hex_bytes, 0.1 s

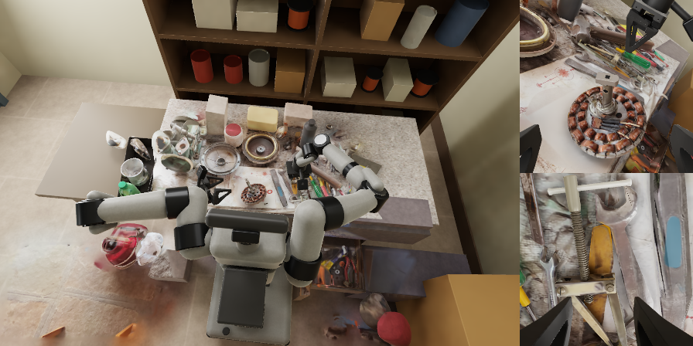R 177 1097 572, -1 100 -8, -100 -2 -8, 41. L -130 1040 506, 89 24 38, 45 -45 -77, 89. Camera 1178, 1 88 48, 100 -2 0

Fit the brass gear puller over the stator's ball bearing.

8077DA80A8157CE7A7874800800800800800800030
